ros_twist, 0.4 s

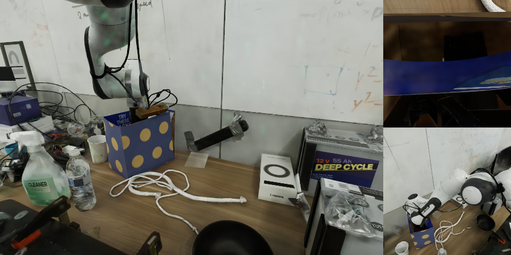R 646 287 99, -1 0 -100, -96 27 1, 63. Camera 22 -267 468, 84 42 -35, 44 -90 -2

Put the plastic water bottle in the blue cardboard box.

twist: {linear: {x: 0.000, y: 0.000, z: 0.001}, angular: {x: 0.00, y: 0.00, z: 0.00}}
gripper: {position: 0.074}
